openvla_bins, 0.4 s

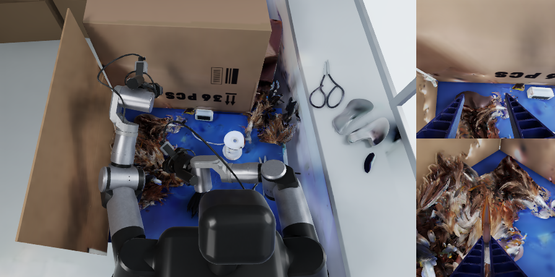R -187 70 1253, -61 -23 76, 65 -69 32, 8. L -236 -207 1165, 0 -34 94, 100 1 0, 59. Camera 1275, 0 -43 -90

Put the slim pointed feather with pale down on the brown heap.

100 142 145 132 110 110 0 128 128 128 128 128 128 146
